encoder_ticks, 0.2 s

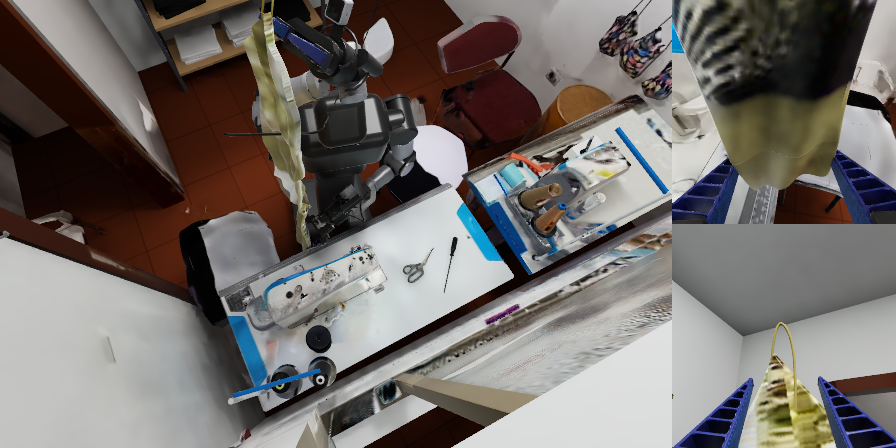R joints 2 -177 -82 -58 -13 84 -45, 229 -163 1153, 30 -47 83, -82 -58 -3, 66. L joints -6 12 -56 -102 26 19 109, 234 -217 104, 37 -89 -25, -91 -40 9, 84. Camera 743 -173 1588, -35 7 -93, 20 98 0
2076,32,1112,1390,1905,3006,1538,66,1976,2179,1407,893,2347,2259,3291,84

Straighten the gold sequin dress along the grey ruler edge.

2076,32,1112,1390,1905,3006,1538,28,1966,2185,1404,897,2356,2255,3291,43
